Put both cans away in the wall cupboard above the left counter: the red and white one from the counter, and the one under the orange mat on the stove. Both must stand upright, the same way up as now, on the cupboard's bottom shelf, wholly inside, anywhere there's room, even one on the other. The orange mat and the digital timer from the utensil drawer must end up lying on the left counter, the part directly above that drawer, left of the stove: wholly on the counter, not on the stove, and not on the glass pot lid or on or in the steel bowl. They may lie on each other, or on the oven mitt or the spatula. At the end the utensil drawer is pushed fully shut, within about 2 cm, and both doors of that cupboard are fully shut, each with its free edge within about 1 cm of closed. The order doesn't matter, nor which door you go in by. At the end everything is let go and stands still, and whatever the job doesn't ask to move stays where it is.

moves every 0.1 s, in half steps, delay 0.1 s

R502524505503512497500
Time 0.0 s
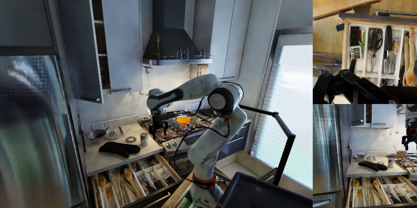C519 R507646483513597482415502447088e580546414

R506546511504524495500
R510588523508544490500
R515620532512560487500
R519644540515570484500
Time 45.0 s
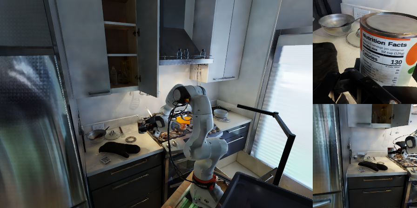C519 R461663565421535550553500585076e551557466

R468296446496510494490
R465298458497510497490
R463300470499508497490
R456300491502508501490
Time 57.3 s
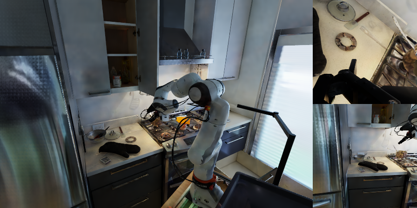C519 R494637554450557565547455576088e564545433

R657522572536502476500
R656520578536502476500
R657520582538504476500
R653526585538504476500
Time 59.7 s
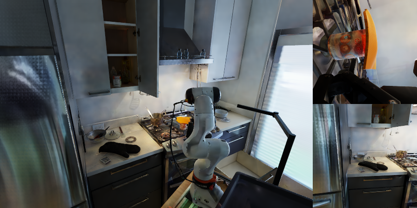C519 R584671601474511596516402515088e573564480

R499506502
hold
hold
R498496499
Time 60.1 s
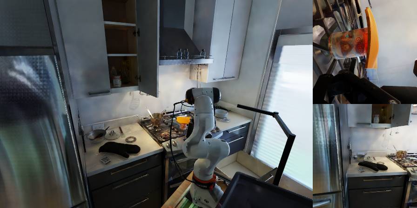C519 R585673602474510596516402515088e574565482

R499496497
R499496497
R499496497
R499496497
R499496497
R499496497
R493498508512500503500
R485500520523500507500
R482506540525502508500
R481520557523504507500
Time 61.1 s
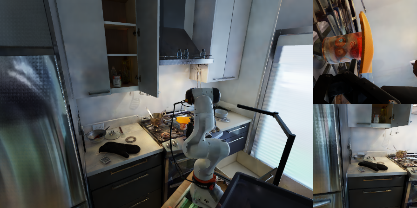C519 R582670603472502596518402507088e574567484

R485524574515504506500
R485520585509504504500e513554548
R495514567506504502500e514540534
R504512545
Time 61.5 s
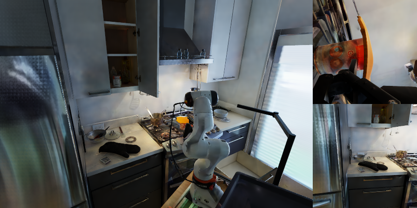C519 R578671612472494596520402500088e574572489

R514516525498506499500
R514518514496506500500
R511518511496506500500
R507516509496504500500
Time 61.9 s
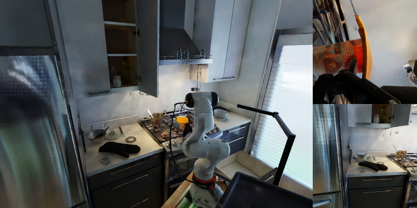C519 R579671614472494596520402500088e575574490

R505514509
R504510506
R505506504
R504502501
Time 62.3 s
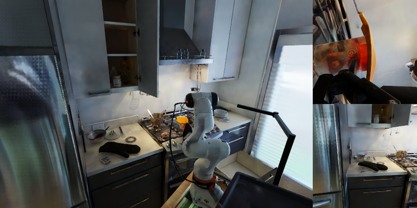C519 R579673615473495596521402501088e576575491

hold
hold
hold
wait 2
R498498499500500500460
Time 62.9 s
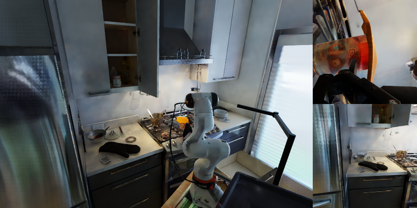C519 R580673616474495596521402501088e576575491

R498498499500500500460
R498498499500500500460
R498498499500500500460
R498498499500500500460
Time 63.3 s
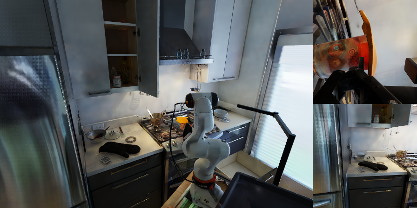C519 R580673616474495596521402501056e576575491

R500498500500500500460
R500498500500500500460
R501498498500500500463
R501498498500500500472
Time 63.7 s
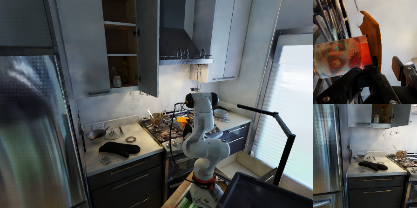C519 R580673616474495596521402501019e576575491

R501498498500500500481
R501498498500500500491
R500498500500500500493
R500498500502500501493
